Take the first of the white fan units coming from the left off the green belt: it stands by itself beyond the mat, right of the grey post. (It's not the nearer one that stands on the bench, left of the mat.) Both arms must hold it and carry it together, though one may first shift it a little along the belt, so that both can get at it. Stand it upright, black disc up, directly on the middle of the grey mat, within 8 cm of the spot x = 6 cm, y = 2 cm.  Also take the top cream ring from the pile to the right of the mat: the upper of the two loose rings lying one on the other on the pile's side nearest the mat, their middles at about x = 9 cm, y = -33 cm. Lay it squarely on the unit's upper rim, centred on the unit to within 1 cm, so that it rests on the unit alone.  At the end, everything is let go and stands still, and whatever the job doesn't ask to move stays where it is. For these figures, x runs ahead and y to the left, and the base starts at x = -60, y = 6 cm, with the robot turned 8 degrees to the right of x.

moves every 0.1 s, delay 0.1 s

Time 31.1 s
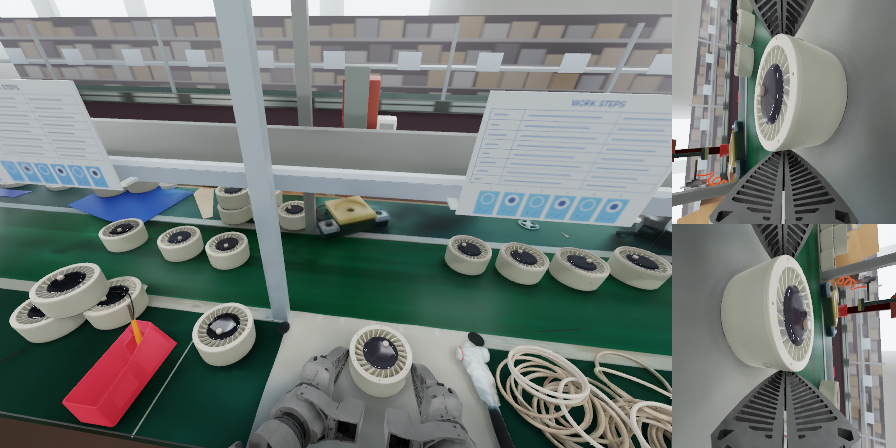C533 R542648333505546589513412545000e581582192 L505649347535544583488590457000e402587250 E500533

R488504496498498502500 L512502491498502498500
R488504496499498502500 L513502491498502498500
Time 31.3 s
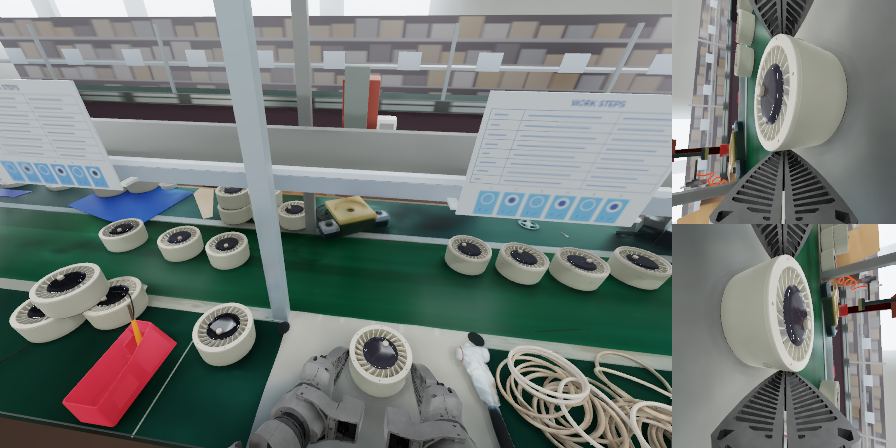C533 R542648334505546589513412545000e581582192 L505649347535544583488590457000e402587250 E500533

R488504496499498502500 L512502491498503499500
R488504496499497502500 L512502491498503499500
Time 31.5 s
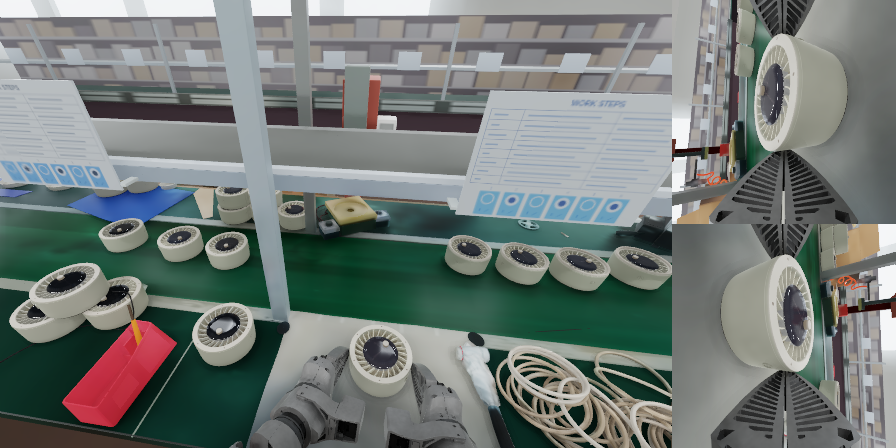C533 R542648334505546589513412545000e581582191 L505649347535544583489590457000e402587250 E500533

R487504496498497503500 L512502491498503498500
R487504496498498503500 L512502491498502498500
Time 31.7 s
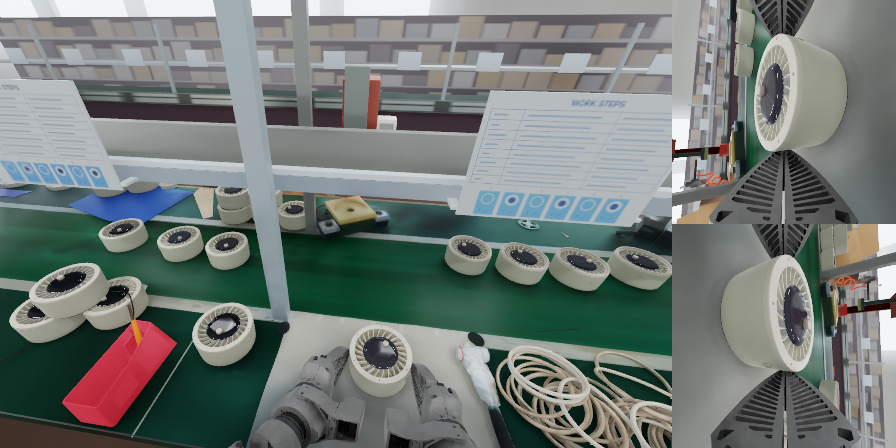C533 R542648333505545589513411545000e581582191 L505649347535544582488589457000e402587250 E500533

R499501497499499501500 L501501497499501499500
R511499497500501500500 L489501503500499500500
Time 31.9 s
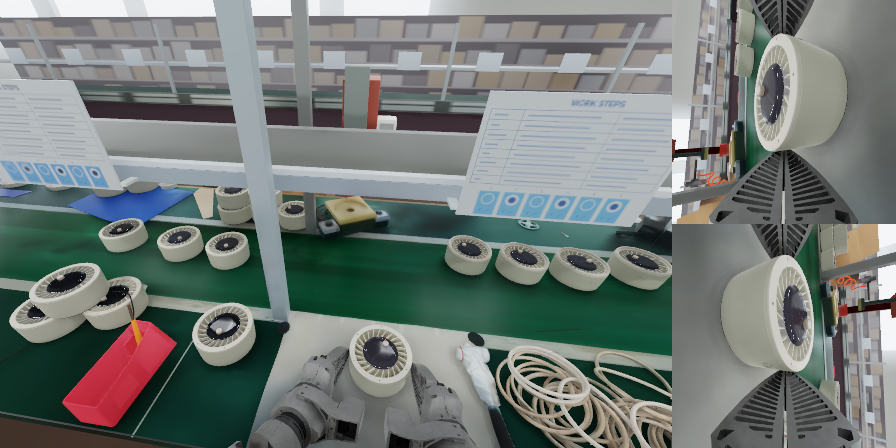C533 R542648333504546589514412545000e582581191 L505649347535544582488589457000e402587250 E500533

R522490494502508506500 L486499503500500501500
R531483492504515511500 L486497503
